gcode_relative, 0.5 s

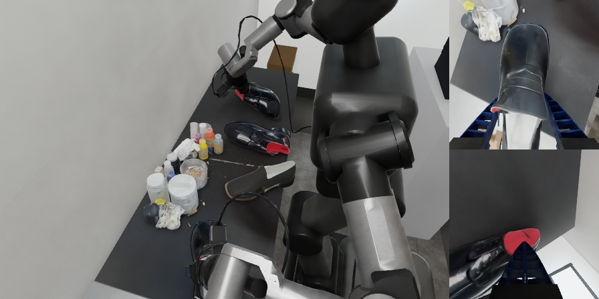R 394 -495 81, 1 -53 -85, 76 -55 35, 0. L 267 352 76, 30 -36 -88, -92 -37 -16, 77. Camera 122 687 922, 20 -67 -71, -96 -29 0

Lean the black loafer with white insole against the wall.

T1 G91 G1 X-17.7 Y-17.3 Z21.4 A1.8 B-1.9 C0.2 S0.0
T2 G91 G1 X52.2 Y20.2 Z17.0 A-8.5 B-7.6 C11.6 S35.5
